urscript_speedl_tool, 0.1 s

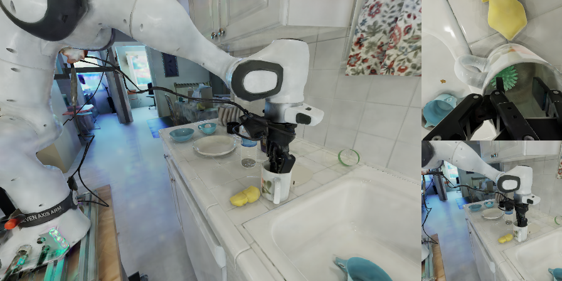R 174 302 437, 0 100 1, -5 -1 100, 39. Camera 376, -3 38 92, 100 7 0

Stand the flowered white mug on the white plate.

speedl(in_tool([-0.002, 0.002, -0.108, 0.00, 0.00, 0.00]), a=5)
rq_move(143)
